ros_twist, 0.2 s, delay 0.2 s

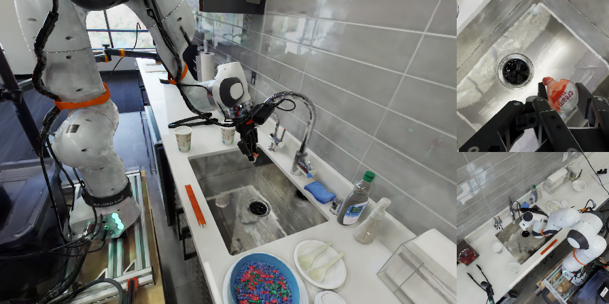R 498 9 166, 25 -27 -93, -73 -68 0, 36. Camera 129 -602 657, 33 76 -56, 93 -36 5

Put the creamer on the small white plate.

twist: {linear: {x: 0.030, y: -0.139, z: -0.015}, angular: {x: 0.01, y: 0.00, z: -0.45}}
gripper: {position: 0.033}
